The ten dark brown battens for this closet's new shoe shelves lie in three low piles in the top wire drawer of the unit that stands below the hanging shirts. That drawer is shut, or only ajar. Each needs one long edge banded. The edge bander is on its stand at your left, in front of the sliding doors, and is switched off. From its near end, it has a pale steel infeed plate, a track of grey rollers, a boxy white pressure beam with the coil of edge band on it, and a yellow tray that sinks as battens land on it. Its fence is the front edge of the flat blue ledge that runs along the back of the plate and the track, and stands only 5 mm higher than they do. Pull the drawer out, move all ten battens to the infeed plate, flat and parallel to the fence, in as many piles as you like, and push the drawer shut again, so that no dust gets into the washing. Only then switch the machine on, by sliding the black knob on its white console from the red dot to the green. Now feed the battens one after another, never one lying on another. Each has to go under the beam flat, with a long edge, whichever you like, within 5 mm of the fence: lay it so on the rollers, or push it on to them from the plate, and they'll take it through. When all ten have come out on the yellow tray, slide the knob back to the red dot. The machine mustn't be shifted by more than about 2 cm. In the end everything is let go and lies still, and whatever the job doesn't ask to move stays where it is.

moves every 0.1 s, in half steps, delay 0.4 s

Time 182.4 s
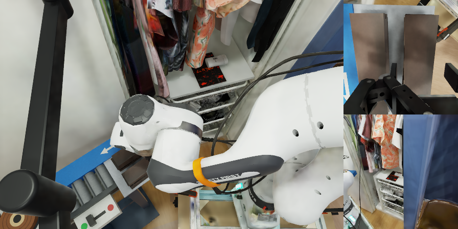C563 R487684303500600500561500421068e592565283

R499536499
R501530499
R503518500
R503510500
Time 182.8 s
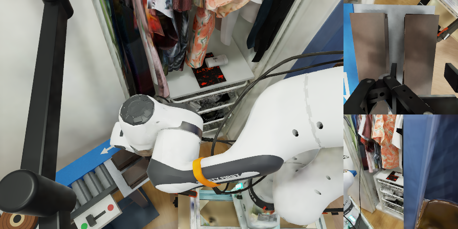C563 R486685303499600500561500421068e591565284

R503506500
R503504500
R503504500500500500460
R501502501500500500460
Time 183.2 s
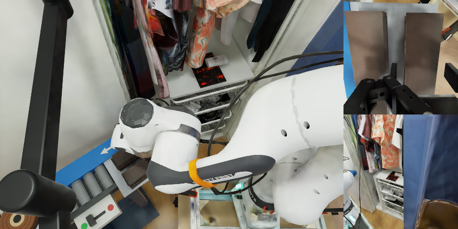C563 R486688303500600500561500421068e589565284

R500502500501500501460
R500500500501500501460
R500500500500500500460
R500500500500500500460
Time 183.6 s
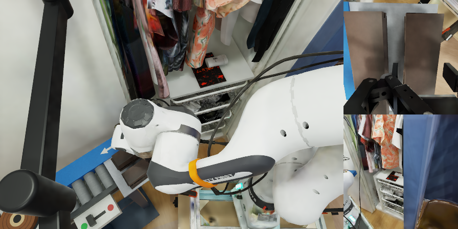C563 R486689303500600500561500421060e589565284

R500500500500500500460
hold
hold
hold
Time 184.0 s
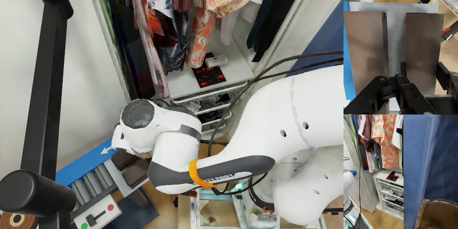C563 R486689303500600500561500421045e589565284

hold
hold
hold
hold
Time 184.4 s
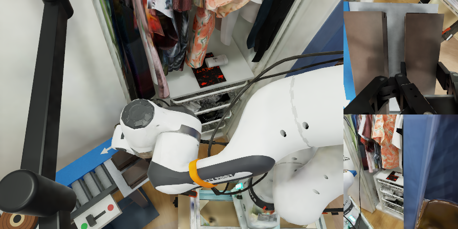C563 R486689303500600500561500421045e589565284

hold
R500482500
R500462500
R500444500
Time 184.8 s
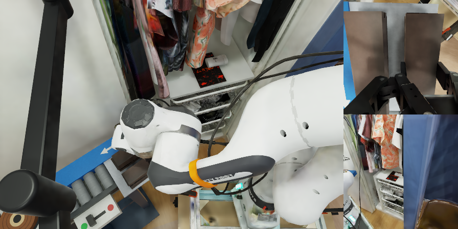C563 R486689303500600500561500421045e589565284

R503428500
R504436498
R504452498
R506468497
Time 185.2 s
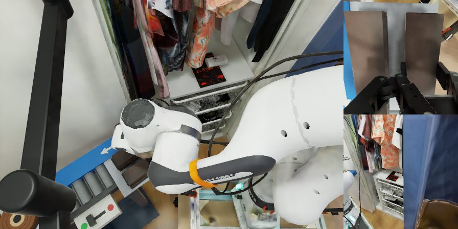C563 R486688303499600500561500421045e590565284

R506480497
R506484497
R506484497
R503484497
